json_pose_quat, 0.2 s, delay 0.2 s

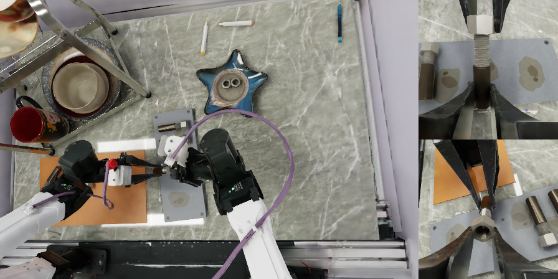R 285 -18 117, 0 95 -32, 97 -8 -23, 26. L 278 43 69, 4 -96 -29, -100 -6 6, 20. Camera 304 -194 707, 10 15 -98, 3 -99 -14
{"right": {"position": [0.285, -0.018, 0.117], "rotation": [0.458, -0.640, -0.501, -0.359], "gripper": 0.026}, "left": {"position": [0.278, 0.043, 0.069], "rotation": [0.427, 0.597, -0.535, 0.419], "gripper": 0.020}}

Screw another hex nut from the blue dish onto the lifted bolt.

{"right": {"position": [0.286, -0.012, 0.110], "rotation": [0.462, -0.638, -0.500, -0.361], "gripper": 0.000}, "left": {"position": [0.279, 0.043, 0.069], "gripper": 0.000}}
